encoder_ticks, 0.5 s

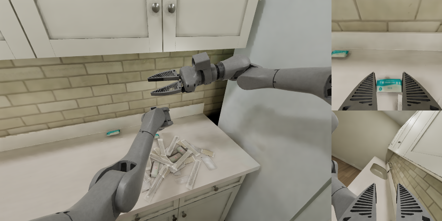R joints 48 -43 -110 -72 78 39 65, 536 75 476, -16 97 -16, 82 22 53, 56. L joints 14 -16 8 -67 -29 48 55, 768 125 91, 66 26 -71, 36 -93 0, 71. Base. Camera 53 22 651, 86 1 -51, 1 -100 -1
2589,1557,800,1225,2930,2493,2787,56,2211,1870,2137,1283,1722,2594,2678,71,0,0,2048

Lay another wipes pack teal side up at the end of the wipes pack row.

2589,1557,800,1225,2930,2493,2787,58,2181,1876,2126,1361,1722,2575,2654,118,0,0,2048
